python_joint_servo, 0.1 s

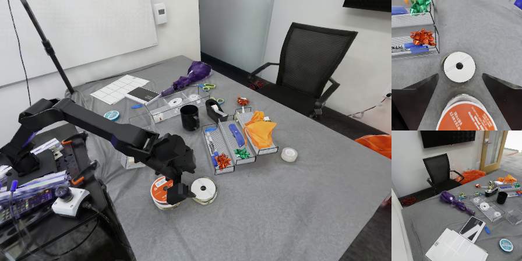R joints -45 143 113 -24 -8 -10, 446 -419 58, 50 -32 -80, -54 -84 0, 86. Camera 271 -740 606, 40 63 -66, 82 -58 -5
arm.servo_j([-0.791, 2.491, 1.965, -0.417, -0.133, -0.178])
arm.gripper.move(0.086)

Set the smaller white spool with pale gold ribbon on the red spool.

pass
